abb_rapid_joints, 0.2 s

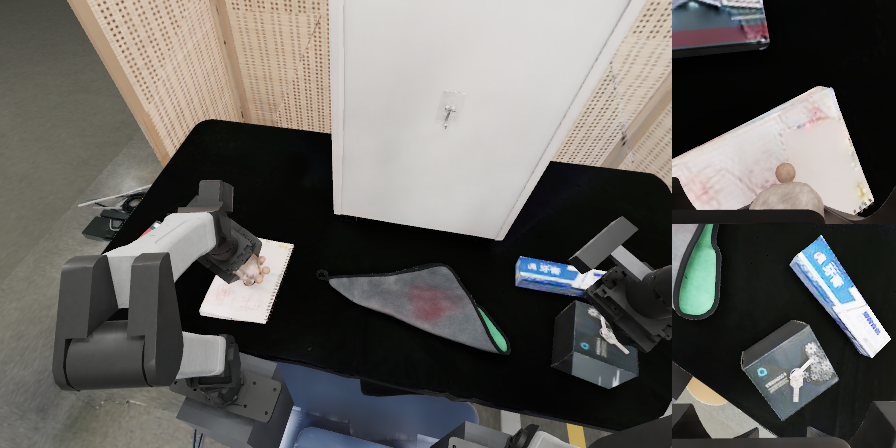R joints -24 73 71 -73 -7 -75, 216 -369 189, 29 -1 -96, 76 -61 24, 41. L joints 19 72 36 -31 -5 -52, 235 310 42, 33 21 -92, 91 -34 25, 54. Camera -114 -3 725, 59 18 -78, 28 -96 -1
T_ROB_R: MoveAbsJ [-23.6,72.7,71.2,-72.6,-6.5,-75.0], vmax, fine, tool0;
T_ROB_R: g_MoveTo 41.2;
T_ROB_L: MoveAbsJ [18.8,72.1,36.0,-31.2,-5.2,-51.8], vmax, fine, tool0;
T_ROB_L: g_MoveTo 53.7;

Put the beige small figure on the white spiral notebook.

T_ROB_R: g_MoveTo 43.0;
T_ROB_L: MoveAbsJ [18.9,70.8,35.5,-29.4,-5.2,-51.8], vmax, fine, tool0;
T_ROB_L: g_MoveTo 18.1;
